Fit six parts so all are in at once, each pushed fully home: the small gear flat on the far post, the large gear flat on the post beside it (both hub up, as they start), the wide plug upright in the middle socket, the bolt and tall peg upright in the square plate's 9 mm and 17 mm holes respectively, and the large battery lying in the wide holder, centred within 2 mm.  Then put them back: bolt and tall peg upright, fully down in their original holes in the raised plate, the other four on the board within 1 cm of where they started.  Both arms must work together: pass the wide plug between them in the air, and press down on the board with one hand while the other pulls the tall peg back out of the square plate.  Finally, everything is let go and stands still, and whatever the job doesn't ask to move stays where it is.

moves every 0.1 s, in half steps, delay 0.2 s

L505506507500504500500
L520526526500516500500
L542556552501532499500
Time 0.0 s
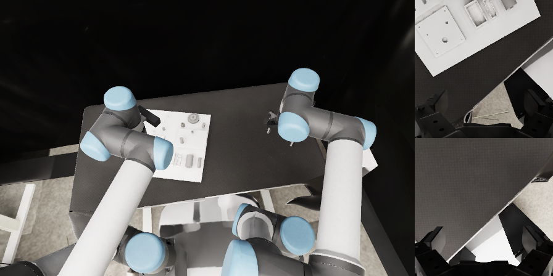C559 R569699362501600499580499440085 L444701350498600497580500440085

L567596578501552499500
L594634596500572497500
L614668604500588497500
L631696600500600497500
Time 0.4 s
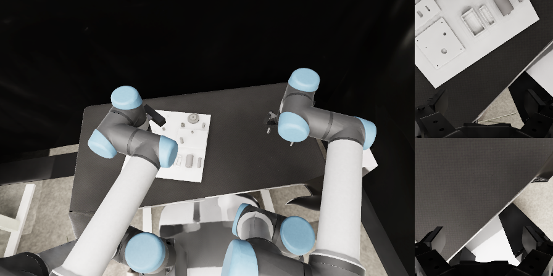C559 R569699362501600499580499440085 L448706355499600498573500432085

L604658573500580497500
L606668559500584497500
L605672542500586497500
L605680530501590499500
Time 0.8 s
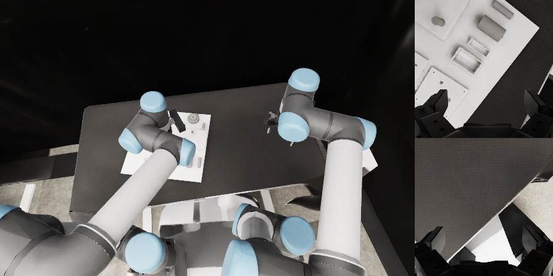C559 R569699362501600499580499440085 L462726368499600499544500410085

L600676518501588499500
L584656506500578500500
L562620497500560500500
L539580495500540500500
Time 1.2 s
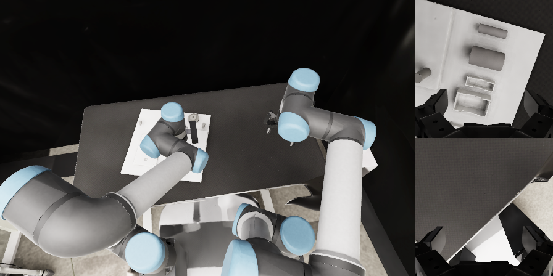C559 R569699362501600499580499440085 L474746373500600500509500400085

L522548493500524500500
L511528494499512501500
L504516493499506501500
L500510494
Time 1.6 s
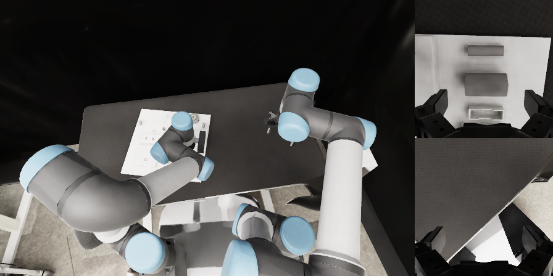C559 R569699362501600499580499440085 L480757373500600501489501401085

L500508494
L498506496
L498504496
hold
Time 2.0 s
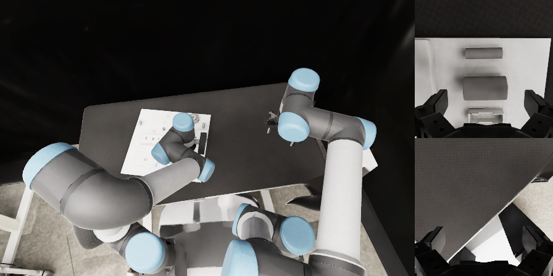C559 R569699362501600499580499440085 L481759373500600500488500401085

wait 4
L499508504
L499526507499496499500
L499536507500494497500
L497534506
